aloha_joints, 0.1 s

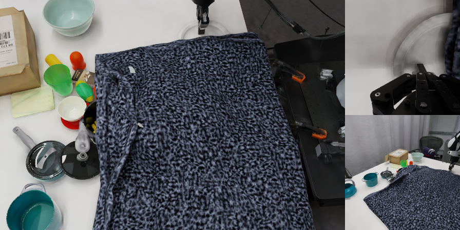R joints -25 27 -11 -123 24 141 -55, 447 -292 15, 0 21 -98, -1 98 21, 0. Camera 606 569 943, -3 -50 -86, -100 8 -1
[-0.430, 0.479, -0.194, -2.138, 0.425, 2.462, -0.952, 0.00]

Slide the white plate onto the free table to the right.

[-0.441, 0.506, -0.210, -2.075, 0.401, 2.436, -0.948, 0.00]
